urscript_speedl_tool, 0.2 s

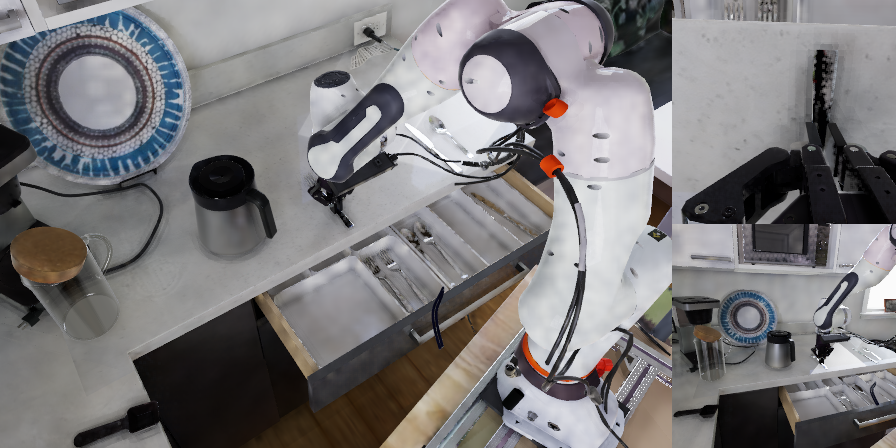R 0 916 842, 3 100 -1, -83 1 -55, 11. Camera 936, 0 76 65, 100 0 0

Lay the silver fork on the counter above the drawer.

speedl(in_tool([0.000, 0.001, 0.001, 0.00, 0.00, 0.00]), a=5)
rq_move(255)
